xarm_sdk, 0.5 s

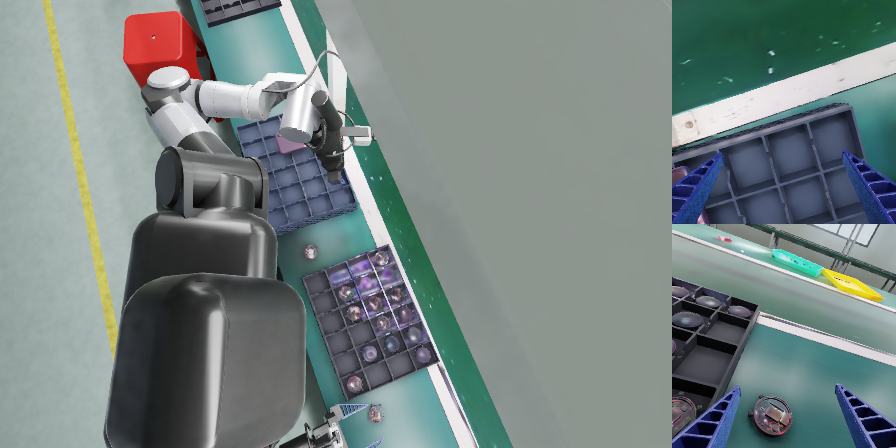R 271 -257 66, 91 35 -21, 40 -85 34, 80. L 203 410 143, 36 -2 -93, 5 -100 4, 103. Camera 182 20 1007, 0 25 -97, 100 -1 0
right.set_servo_cartesian([271.2, -257.3, 66.2, 121.7, -66.6, 81.5])
right.set_gripper_position(655)
left.set_servo_cartesian([203.1, 410.4, 142.7, 177.8, -20.9, 3.5])
left.set_gripper_position(850)

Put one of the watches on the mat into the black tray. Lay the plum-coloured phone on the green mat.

right.set_servo_cartesian([272.2, -263.0, 60.2, 118.1, -68.6, 96.0])
right.set_gripper_position(622)
left.set_servo_cartesian([155.2, 455.5, 162.0, 182.0, -13.9, 6.7])
